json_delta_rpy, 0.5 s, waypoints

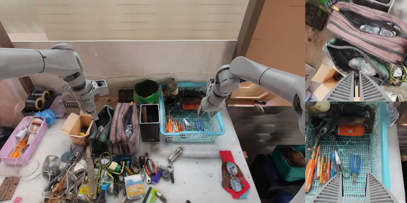R 666 -283 150, 34 0 -94, 1 -100 1, 52. L 609 251 206, 21 -2 -98, -88 -43 -18, 8. Camera -16 -8 883, 73 -1 -68, -1 -100 0

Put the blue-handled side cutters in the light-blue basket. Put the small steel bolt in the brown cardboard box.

{"right": {"position": {"x": -78.4, "y": 47.9, "z": 17.1}, "rotation": {"roll": -1.2, "pitch": 4.2, "yaw": 9.9}, "grip": 0.45}, "left": {"position": {"x": 27.2, "y": 87.7, "z": -7.5}, "rotation": {"roll": 1.0, "pitch": -0.7, "yaw": -6.3}, "grip": 0.04}}
